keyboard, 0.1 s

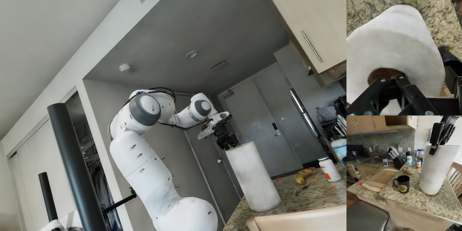R 297 86 1004, 17 98 5, -38 2 92, 53. Camera 347, 8 -20 98, 92 39 0

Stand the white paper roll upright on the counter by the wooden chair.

> z21
